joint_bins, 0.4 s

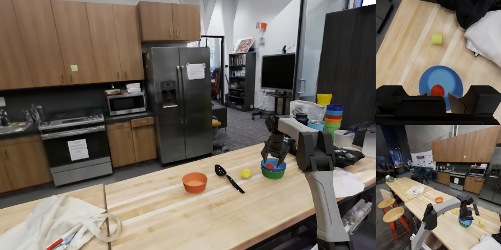R joints -25 123 123 -66 8 39, 434 -202 69, 31 -30 -91, -89 -42 -16, 57. Camera -213 547 572, 87 -41 -29, -44 -90 -6

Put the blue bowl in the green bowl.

127 132 126 130 125 128 196
